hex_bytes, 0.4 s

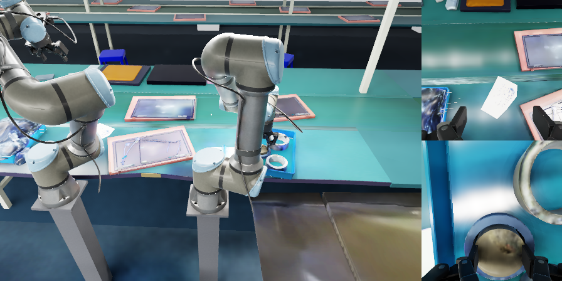R 243 846 1090, -1 100 0, 97 1 -24, 58. L -666 444 1187, 2 87 49, 100 0 -5, 87. Camera 881, 0 59 81, 100 0 0

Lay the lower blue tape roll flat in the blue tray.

8008027BC80080080010D64599BB2F8C77A750C6D0
